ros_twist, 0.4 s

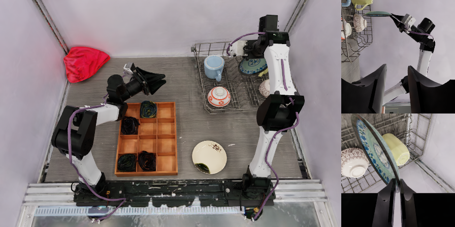R 536 -379 247, 58 -2 -81, 81 3 58, 5. L 403 41 248, 57 -82 5, 3 8 100, 30. Camera -170 -5 965, 49 1 -87, -1 -100 -2

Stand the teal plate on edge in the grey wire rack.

right_twist: {linear: {x: -0.008, y: 0.004, z: -0.052}, angular: {x: 0.02, y: 0.09, z: 0.02}}
right_gripper: {position: 0.000}
left_twist: {linear: {x: 0.000, y: 0.000, z: 0.000}, angular: {x: 0.00, y: 0.00, z: 0.00}}
left_gripper: {position: 0.030}
